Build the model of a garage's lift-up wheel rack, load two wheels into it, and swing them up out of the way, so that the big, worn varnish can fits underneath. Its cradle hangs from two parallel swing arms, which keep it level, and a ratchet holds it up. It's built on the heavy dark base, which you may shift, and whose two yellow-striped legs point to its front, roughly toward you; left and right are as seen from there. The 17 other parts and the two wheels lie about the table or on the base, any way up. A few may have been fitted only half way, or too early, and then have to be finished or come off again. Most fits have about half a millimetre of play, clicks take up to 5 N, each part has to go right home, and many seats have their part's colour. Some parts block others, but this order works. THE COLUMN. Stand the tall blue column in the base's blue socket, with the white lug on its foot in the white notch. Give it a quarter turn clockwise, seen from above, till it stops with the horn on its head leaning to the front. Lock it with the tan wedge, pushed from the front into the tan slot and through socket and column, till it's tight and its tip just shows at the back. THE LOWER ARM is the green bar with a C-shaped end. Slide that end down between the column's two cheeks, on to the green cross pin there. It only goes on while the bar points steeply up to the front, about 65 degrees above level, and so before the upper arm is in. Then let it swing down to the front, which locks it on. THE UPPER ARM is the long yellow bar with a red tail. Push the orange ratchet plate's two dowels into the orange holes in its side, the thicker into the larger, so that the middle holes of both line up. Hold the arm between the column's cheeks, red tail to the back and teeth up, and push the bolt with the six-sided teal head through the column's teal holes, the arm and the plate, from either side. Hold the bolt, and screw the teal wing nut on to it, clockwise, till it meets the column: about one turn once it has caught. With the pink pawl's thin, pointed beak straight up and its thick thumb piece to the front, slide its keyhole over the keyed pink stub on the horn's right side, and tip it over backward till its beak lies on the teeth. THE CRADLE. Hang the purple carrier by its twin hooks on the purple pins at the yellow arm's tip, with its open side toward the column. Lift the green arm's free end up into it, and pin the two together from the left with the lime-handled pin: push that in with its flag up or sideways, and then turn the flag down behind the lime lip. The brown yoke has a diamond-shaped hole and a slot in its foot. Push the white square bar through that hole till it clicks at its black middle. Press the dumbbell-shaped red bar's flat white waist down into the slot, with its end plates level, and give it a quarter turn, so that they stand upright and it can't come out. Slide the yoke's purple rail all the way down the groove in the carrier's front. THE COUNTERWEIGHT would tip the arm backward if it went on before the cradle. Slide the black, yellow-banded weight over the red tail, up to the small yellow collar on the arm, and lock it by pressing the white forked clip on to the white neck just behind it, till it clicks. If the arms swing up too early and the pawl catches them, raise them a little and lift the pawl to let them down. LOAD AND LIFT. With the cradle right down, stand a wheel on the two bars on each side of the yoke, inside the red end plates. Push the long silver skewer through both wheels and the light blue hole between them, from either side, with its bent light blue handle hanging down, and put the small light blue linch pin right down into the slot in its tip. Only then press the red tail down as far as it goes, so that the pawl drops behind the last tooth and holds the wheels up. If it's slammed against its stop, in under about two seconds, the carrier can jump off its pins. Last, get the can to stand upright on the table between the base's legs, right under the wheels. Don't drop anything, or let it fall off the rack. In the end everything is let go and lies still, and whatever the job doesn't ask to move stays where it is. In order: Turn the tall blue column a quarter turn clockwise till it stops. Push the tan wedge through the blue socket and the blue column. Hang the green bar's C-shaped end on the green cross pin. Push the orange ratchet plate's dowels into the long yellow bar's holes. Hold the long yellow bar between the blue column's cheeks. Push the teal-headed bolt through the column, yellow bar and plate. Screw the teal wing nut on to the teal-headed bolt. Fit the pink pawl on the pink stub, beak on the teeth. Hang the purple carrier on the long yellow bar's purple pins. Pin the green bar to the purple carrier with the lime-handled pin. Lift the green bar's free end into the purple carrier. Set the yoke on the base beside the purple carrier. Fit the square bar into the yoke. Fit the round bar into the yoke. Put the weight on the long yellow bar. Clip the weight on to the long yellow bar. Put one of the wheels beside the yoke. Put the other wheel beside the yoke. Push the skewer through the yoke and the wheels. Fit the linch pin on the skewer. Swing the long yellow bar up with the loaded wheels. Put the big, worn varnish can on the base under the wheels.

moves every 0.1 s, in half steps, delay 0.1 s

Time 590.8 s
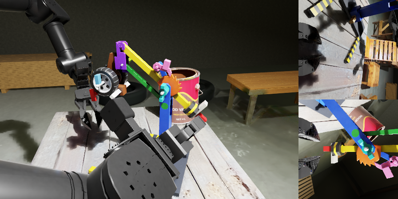C525 R529573367553516583559422478033e436518275 L454607418536546419408502460023e385514504

hold
hold
R496530432507512504500e478512479
R479582297518538512500e436528444
R482588316510534512500e443524451
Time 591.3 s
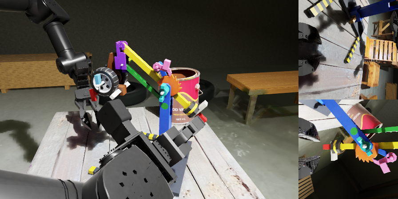C525 R528573359557510581557424469033e434519273 L454607418536546419408502460023e385514504

R468584340501528513500e449514459
R481520437507512504500e477506483
R491526455499508504500
R498506500
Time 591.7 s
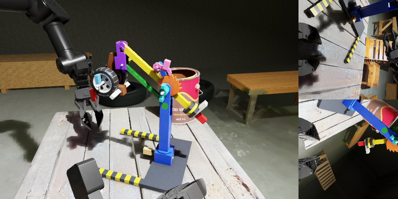C525 R524585333569512571556429458033e426522266 L454607418536546419408502460023e385514504

hold
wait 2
L502502500502500498500e500500500
L508512502509498496500e500500500
L518522502517494489500e502504498
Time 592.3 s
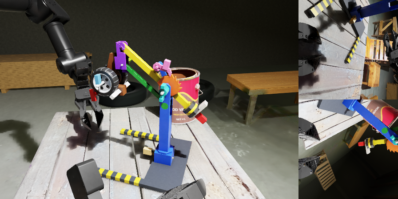C525 R524586333569512571556429457033e426523266 L454608418537547420409503460023e385514504

L530526504523492480500e505506497
L538524504526490473500e507508495
L550514506528488465500e509510494
L556496508527490459500e509510494
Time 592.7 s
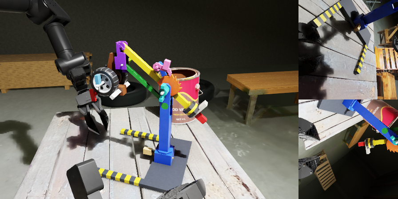C525 R524586333569512571556429457033e426523266 L461613420551553432414525456023e386515503

L562478507526490454500e507510495
L564460505522488452500e507510495
L559446500518490453500e507510495
L547442500513492458500e505508495
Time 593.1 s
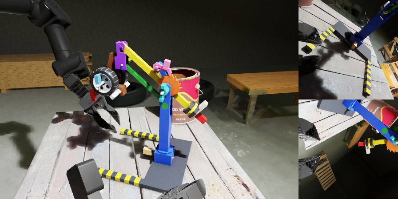C525 R524586333569512571556429457033e426523266 L473609423570546445430556456023e387517502

L535446499509494465500e503506496
L519466498506496479500e502504498
L507486495502498492500e500502498
L501496496
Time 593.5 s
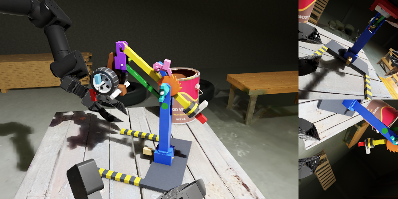C525 R524586333569512571556429457033e426523266 L480599423582531452448574459023e388518502

hold
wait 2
L508504491e514506493
L524522464503498496500e547522473
L538542428508496491500e584540442
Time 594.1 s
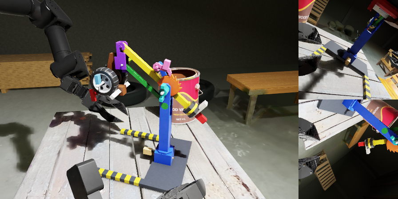C525 R524586333569512571556429457033e426523266 L482599421583530453449575458023e391519499

L537550391509496488500e604554416
L529544373509498488500e601556401
L515534379509502488500e579546404
L506518415506502491500e549530433
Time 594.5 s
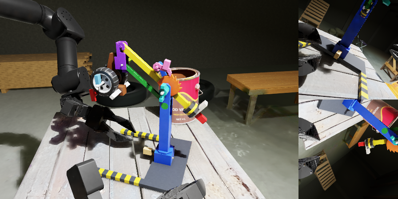C525 R524586333569512571556429457033e426523266 L490607402587525458458582461023e408528486

L500512463e519514469
L499506496
L501504504
hold
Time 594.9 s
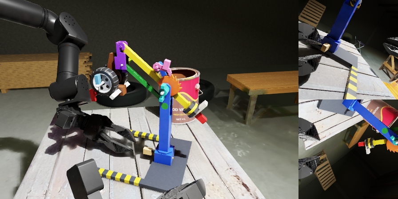C525 R524586333569512571556429457033e426523266 L490609394587523458459583463023e413531478

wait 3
L502502500500500500477
L506504499500500500477
L507504497500500500484
L508502493
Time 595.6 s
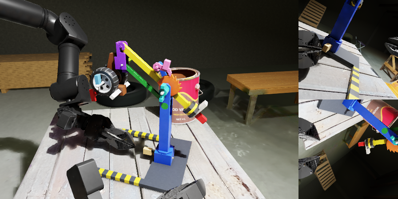C525 R524586333569512571556429457033e426523266 L490609395588523458460584463002e413532478

L508502493
L507500495
L507502495
L508502493
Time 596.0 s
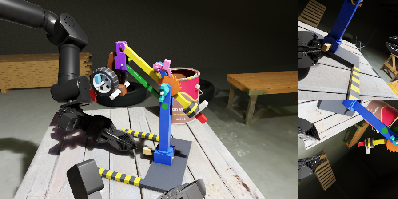C525 R524586333569512571556429457033e426523266 L492610394588524458460584463000e414532477

L508502493
L509502494
L509502496
L507500495
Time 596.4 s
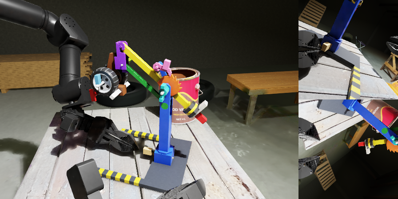C525 R524586333569512571556429457033e426523266 L493611394588524458460584463000e414533476

L507500495
L508500493
L508498493
L508498493
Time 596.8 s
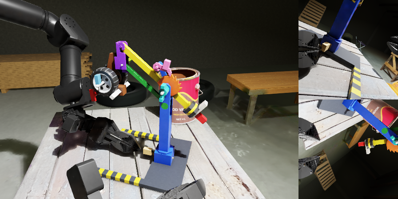C525 R524586333569512571556429457033e426523266 L494611393588524458460584463000e415533475

L509498494
L509498496
L507498495
L509498496
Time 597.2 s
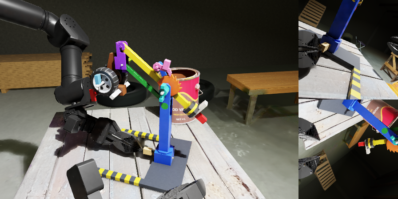C525 R524586333569512571556429457033e426523266 L496611393588524458460584463000e415533474

L508498493
L509498494
L509498494
L507498495
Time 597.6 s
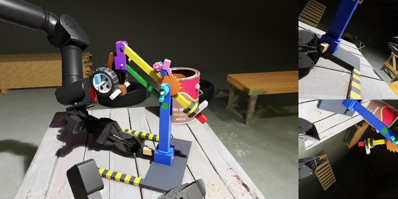C525 R524586333569512571556429457033e426523266 L497611392588524458460584463000e416533474

L500500500
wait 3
L506498499
L509498498
L516488499
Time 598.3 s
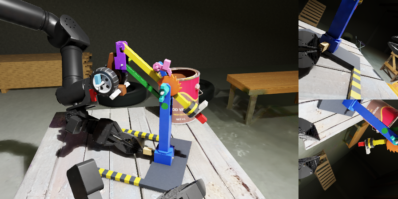C525 R524586333569512571556429457033e426523266 L497612392587524458459583463000e415533473

L525476499
L523480499
L519484498
L517488497
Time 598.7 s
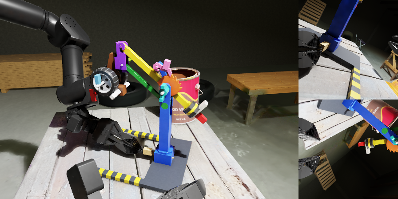C525 R524586333569512571556429457033e426523266 L497612392587525457458583463000e416533474

L517490497
L515492497
L515494497
L521484498
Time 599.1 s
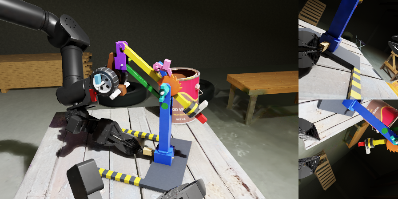C525 R524586333569512571556429457033e426523266 L497612392587524457459583463000e416533473

L527474499
L525474499
L500500500500500500500
L500500500
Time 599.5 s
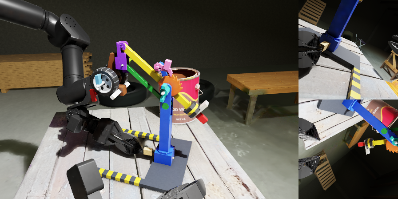C525 R524586333569512571556429457033e426523266 L497612392587526457457583463000e416533474

L502498500
L502496500
L487484505e495490513
L458464514499500496500e487480534
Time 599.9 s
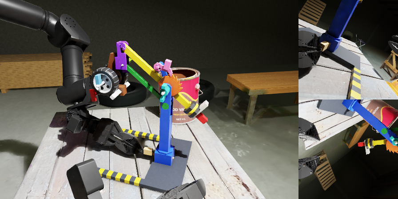C525 R524586333569512571556429457033e426523266 L497612392587525457458583463000e416533474

L450458516e484476537
L467478509e489486522
L491490502
hold
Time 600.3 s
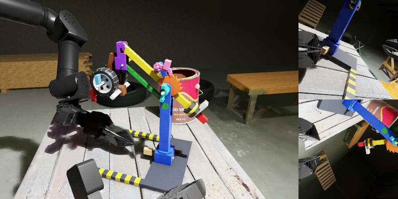C525 R524586333569512571556429457033e426523266 L490606394587524457459583462000e413530479

hold
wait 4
L501500504e500498502
L506498518506502501500e500486510
L514496540513504505500e497468524
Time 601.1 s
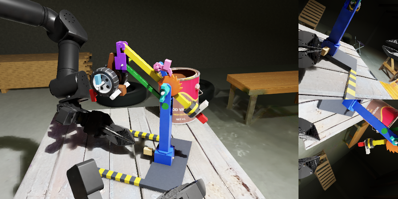C525 R524586333569512571556429457033e426523266 L490606395587524457459583463000e413528480

L521490564519504506500e493450535
L527482585523504507500e487438544
L525478603524504511500e477426552
L521470621526502514500e464418556
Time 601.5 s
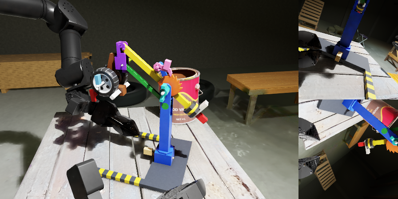C525 R524586333569512571556429457033e426523266 L494604408584535458453585477000e411519487

L515462632527500516500e451416557
L506456636527498518500e439418557
L496448636523494519500e428426552
L481446627518492520500e416436548
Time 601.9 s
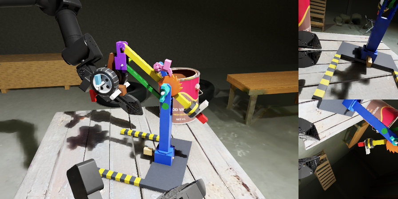C525 R524586333569512571556429457033e426523266 L496598433577553466441581493000e400503498

L470444614514490519500e407450542
L460446594508490520500e405466535
L452448572502490521500e406482529
L451450549498492518500e410498522
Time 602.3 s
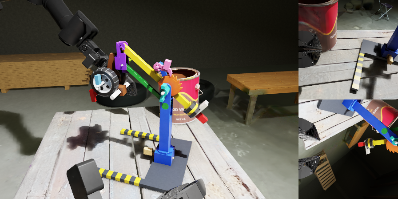C525 R524586333569512571556429457033e426523266 L488588455569568475429571496000e383494506

L451454527495496515500e419512516
L453460509493498515500e429522509
L460466496491498512500e441528506
L466468485492500511500e454530503
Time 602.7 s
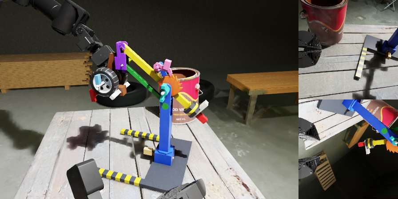C525 R524586333569512571556429457033e426523266 L478580460561575475421561492000e368496509

L471474482492502509500e465526501
L483478482493502505500e476520499
L492486490e488512499
L497494495e494504499
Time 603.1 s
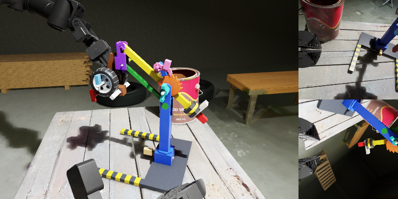C525 R524586333569512571556429457033e426523266 L473576457556577471418556490000e361501509

hold
hold
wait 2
L501504506502502502500e502498500
L507506526507500504500e510490500
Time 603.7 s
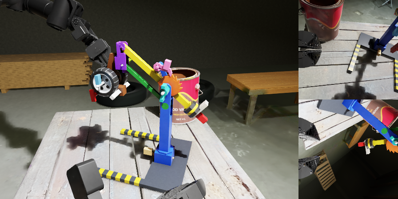C525 R524586333569512571556429457033e426523266 L473576456556577470418556490000e361501509

L519506555513500507500e522480501
L529506578520500512500e537468500
L543500597526498514500e552462497
L553488599528498514500e565458493
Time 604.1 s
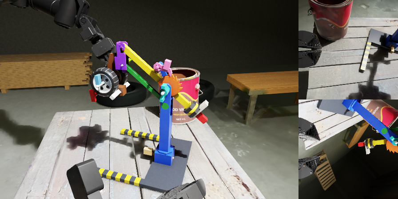C525 R524586333569512571556429457033e426523266 L476577468550584479414550495000e366497509

L563478599529498516500e574458487
L573466591529500516500e586460479
L581458570525500516500e594466471
L584452548521500517500e600476464
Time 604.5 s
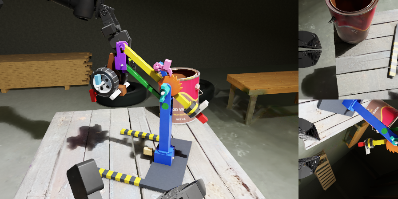C525 R524586333569512571556429457033e426523266 L486574485541591495409541503000e379489507

L586452520517500516500e604486454
L585456495513500515500e603496446
L576466469506500518500e601506439
L566476450501500516500e593516436
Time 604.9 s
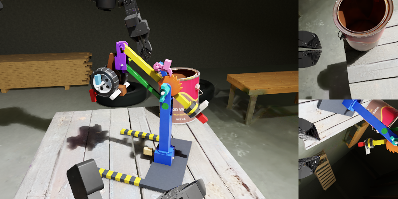C525 R524586333569512571556429457033e426523266 L501565491528596507404528507000e399486498

L554486438496500518500e583522434
L539498433494500519500e573526436
L529508430490500516500e562528438
L516514434488500516500e548528447
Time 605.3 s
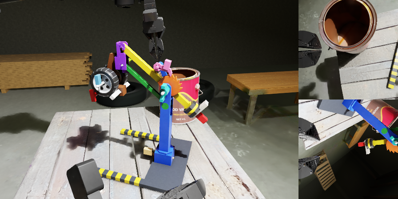C525 R524586333569512571556429457033e426523266 L512562478514599505401513507000e417490484

L508514444491498514500e538526455
L503512456494500511500e528520465
L502508472494500507500e515512479
L500504492e506506491
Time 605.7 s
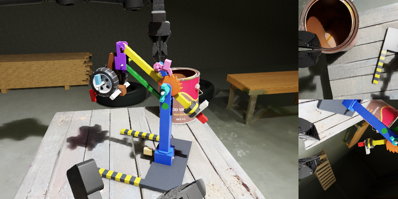C525 R524586333569512571556429457033e426523266 L513564468505600500400505506000e424494476

hold
hold
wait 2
L500504502500500500540
L498508500500500500540
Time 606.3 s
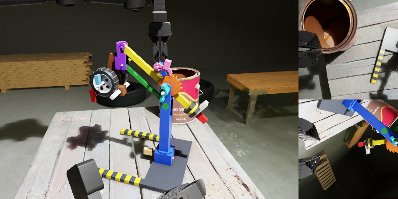C525 R524586333569512571556429457033e426523266 L513565467504600499400504506003e425495475

L498510500500500500540
L498508500500500500526
L500506500500500500514
L500508500500500498507
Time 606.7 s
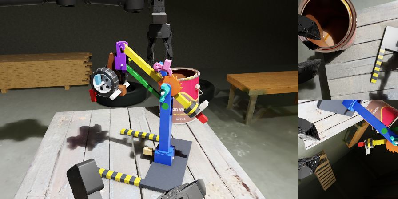C525 R524586333569512571556429457033e426523266 L513566467503600498400503506046e425496476

L500510500
L498510502
L498510502
L498508502
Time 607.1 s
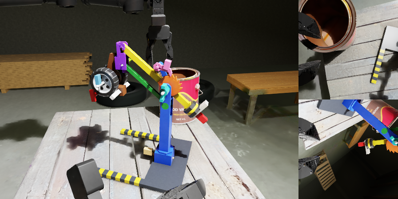C525 R524586333569512571556429457033e426523266 L513567467504600498400504506050e424496476

L500508502
L500510502
L500512502
L500512502
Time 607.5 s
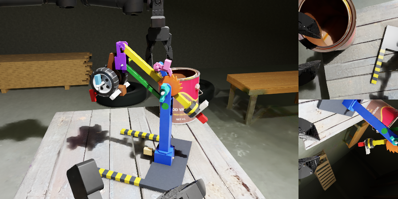C525 R524586333569512571556429457033e426523266 L512569467504600498400504506050e424497477

L502510502
L502510502
L502510500
L500512500
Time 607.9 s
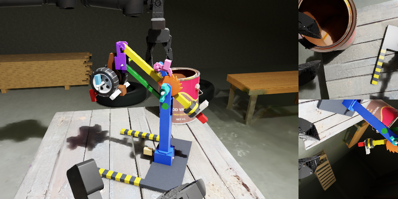C525 R524586333569512571556429457033e426523266 L513570467504600498400504506050e424497476

L500512500
L500510500
L500510500
L502510500
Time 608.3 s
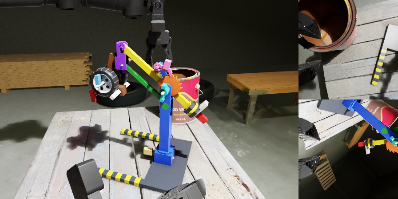C525 R524586333569512571556429457033e426523266 L512572467504600498400504506050e424498476

L500512500
L500512500
L500510500
L502510500
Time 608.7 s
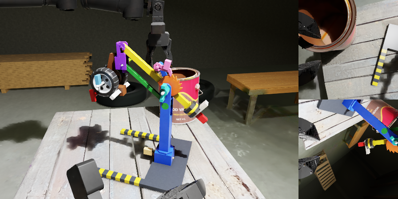C525 R524586333569512571556429457033e426523266 L513574467504600498400504506050e424499476

L502510500
L500510500
L500510500
L500510500
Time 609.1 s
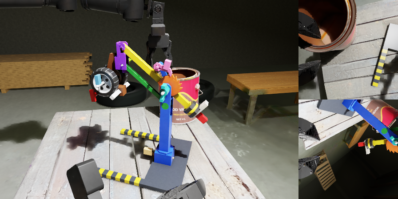C525 R524586333569512571556429457033e426523266 L513575467504600498400504506050e424500476

L500510500
L502510500
L502512500
L502512500
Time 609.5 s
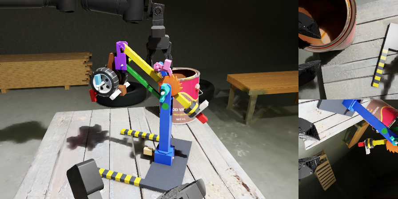C525 R524586333569512571556429457033e426523266 L513577467504600498400504506050e425500476

L500510500
L500506500
hold
hold
